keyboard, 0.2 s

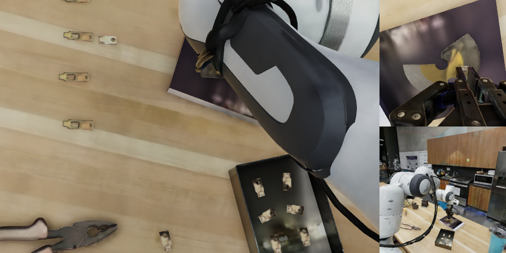R 231 660 328, -1 100 0, -84 -1 54, 11. Camera 695, 25 92 29, 96 -26 0

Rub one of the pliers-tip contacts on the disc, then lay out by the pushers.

> d6 q3 x11
